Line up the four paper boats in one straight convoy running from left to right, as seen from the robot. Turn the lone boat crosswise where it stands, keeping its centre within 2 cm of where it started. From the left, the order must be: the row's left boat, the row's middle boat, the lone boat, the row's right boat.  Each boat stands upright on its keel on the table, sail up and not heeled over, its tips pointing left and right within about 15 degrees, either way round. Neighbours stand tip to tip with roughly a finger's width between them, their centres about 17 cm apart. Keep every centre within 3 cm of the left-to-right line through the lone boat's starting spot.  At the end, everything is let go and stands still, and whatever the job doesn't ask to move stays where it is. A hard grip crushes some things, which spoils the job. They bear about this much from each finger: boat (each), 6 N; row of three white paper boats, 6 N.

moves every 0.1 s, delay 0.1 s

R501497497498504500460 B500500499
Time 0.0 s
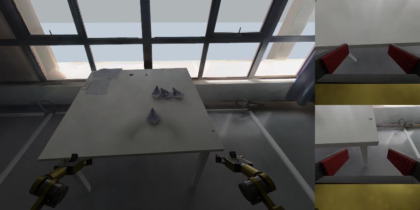C539 R598703381499567574600500502084e605645240 L389704377497568573600501502085e387645236 E500539

R503496491496509500460 L500498501
R502491487493518501460e472501508 L500498501
R503487482491525502473e464499518
R502483480491531503492 L500498501
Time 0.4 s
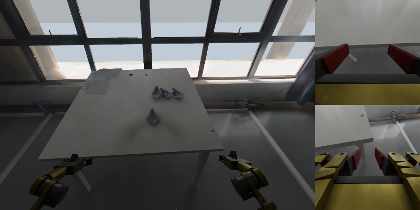C539 R600699377516574565597499477027e594644245 L389704377497568573600501502084e387645236 E500539

R504483477489537505500 L500497501
R499484478491539507500e457484544 L500497501
R499485479493539507500e480483547 L500498500
R502486478494538506500 L500498500
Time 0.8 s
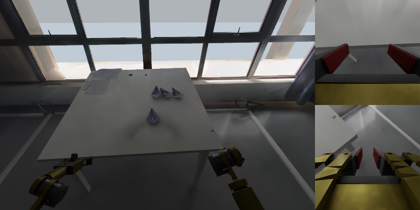C539 R602693368538583541573501431027e576640259 L389703377497568573600501503084e387645236 E500539

R502487479495538507500 L500497500
R502488479496539508500e503480545 L500496501
R502489480498539507500e505479540 L500497501
R503490480499539506500 L500497500
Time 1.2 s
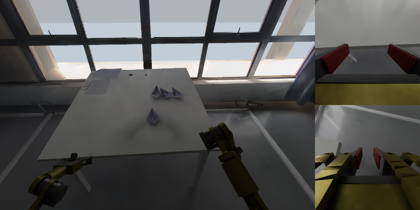C539 R603686359543590507513502401027e574630280 L389702377497568573600501503084e387645236 E500539

R502490480499539507500 L500496500
R500492479500539507500 L500496500
R501493478501539506500 L500497500
R500494479502539506500e510492513 L500497500
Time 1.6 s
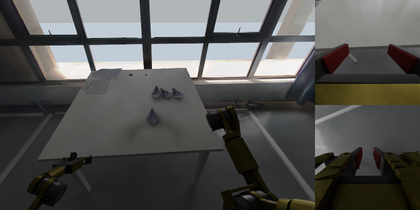C539 R605683350532594485453502412027e574622291 L389701377497568573600501503084e387645236 E500539

R500494480502540505500e512496509 L500497500
R502496479503539504500 L500497501
R501496480504539503500 L500497501
R499496480503540503500 L500497500
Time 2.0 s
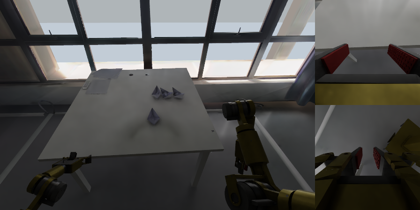C539 R605680343513596477411502455027e577620294 L389700377497568573600501503084e387645236 E500539

R499496480503540503500e505506495 L500497500
R500497480504539502500e506510491 L500497501
R502498481503537500500 L500498500
R499499483502530500500 L500498500
